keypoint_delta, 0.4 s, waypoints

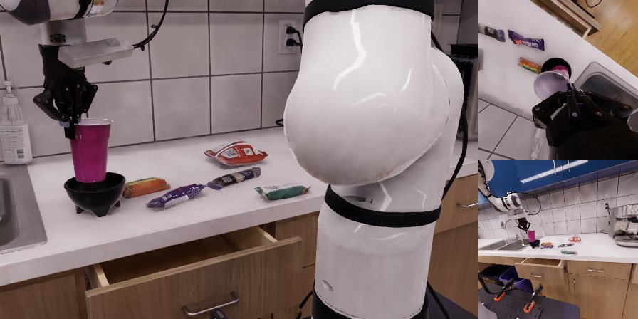R -319 202 845, -4 99 14, -51 10 -86, 5. Camera 568, 0 29 96, 100 0 0

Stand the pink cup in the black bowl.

R498495505498498509502498519
